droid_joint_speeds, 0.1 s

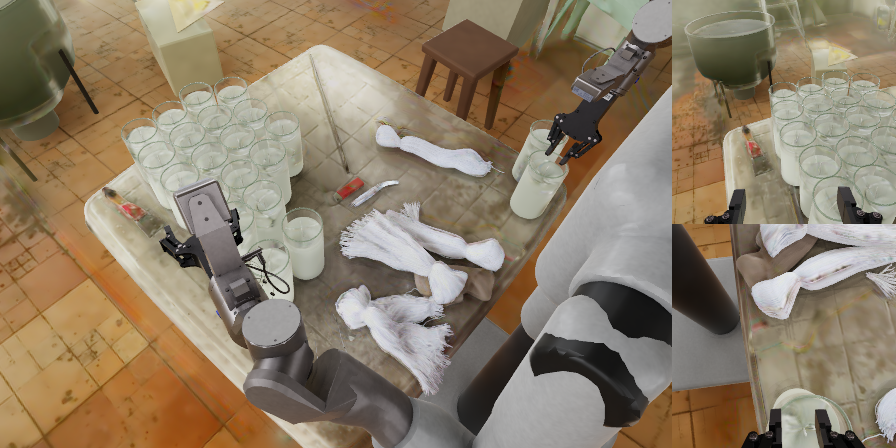R joints 59 117 -84 -135 32 7 55, 188 -275 199, 5 49 -87, 99 -12 -1, 25. L joints 6 12 -30 -127 0 48 -46, 470 338 318, 93 -24 -28, -26 -97 -3, 70. Camera 66 468 857, 40 -41 -82, -72 -70 0

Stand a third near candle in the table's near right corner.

[0.09, -1.08, 0.25, -0.03, 0.26, 1.19, -0.39, 0.64, 0.00, 0.00, 0.00, 0.00, 0.00, 0.00, 0.00, 0.00]
